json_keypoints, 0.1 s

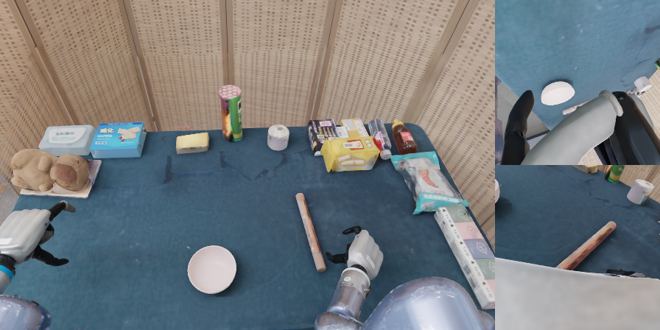R 323 -252 91, 62 55 -55, 74 -65 17, 65, tips -30 89 122, -49 144 133, -43 84 83, -61 79 76, -73 80 61. L 285 370 205, 30 -55 -78, 94 3 34, 99, tips 21 74 137, 30 162 139, 29 76 82, 46 81 73, 59 83 56. Camera -68 -23 851, 65 0 -76, -1 -100 0
{"right": {"points": [249.0, -318.3, 157.1, 292.0, -223.9, 83.4, 354.7, -279.6, 97.8], "thumb": [-29.9, 89.1, 122.4], "index": [-49.3, 144.2, 133.5], "middle": [-43.1, 84.2, 82.6], "ring": [-60.6, 79.1, 76.3], "little": [-72.6, 80.3, 60.9]}, "left": {"points": [249.3, 436.5, 298.6, 341.3, 372.2, 225.4, 229.5, 368.5, 184.9], "thumb": [21.0, 74.3, 136.6], "index": [29.7, 161.8, 139.4], "middle": [28.6, 75.8, 81.8], "ring": [46.1, 81.5, 72.9], "little": [59.2, 82.7, 56.1]}}

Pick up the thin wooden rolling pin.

{"right": {"points": [237.2, -306.6, 143.0, 291.6, -218.6, 71.3, 342.4, -274.2, 82.0], "thumb": [-29.3, 90.3, 121.4], "index": [-49.1, 141.5, 133.7]}}
